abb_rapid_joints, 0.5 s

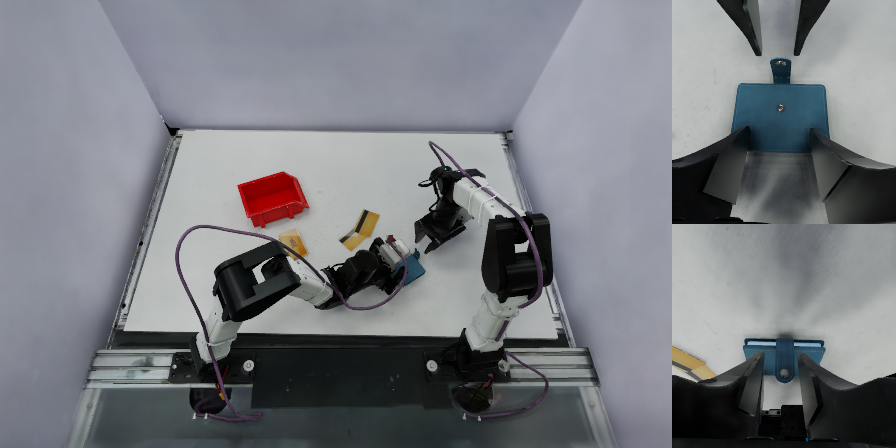R joints 7 106 75 -61 0 64, 307 -233 51, -2 1 -100, -83 -55 1, 36. L joints -64 119 54 45 -6 -3, 252 -153 33, 52 -78 -34, -83 -55 0, 60. Camera -164 9 946, 51 0 -86, 0 -100 0
T_ROB_R: MoveAbsJ [6.9,105.5,75.4,-61.3,-0.1,63.7], vmax, fine, tool0;
T_ROB_R: g_MoveTo 35.7;
T_ROB_L: MoveAbsJ [-63.5,118.7,53.5,45.3,-6.2,-2.6], vmax, fine, tool0;
T_ROB_L: g_MoveTo 59.6;

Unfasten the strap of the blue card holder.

T_ROB_R: MoveAbsJ [6.9,105.0,74.5,-60.3,0.1,63.7], vmax, fine, tool0;
T_ROB_R: g_MoveTo 36.0;
T_ROB_L: MoveAbsJ [-63.4,119.0,53.0,43.6,-6.1,-2.6], vmax, fine, tool0;
T_ROB_L: g_MoveTo 60.3;
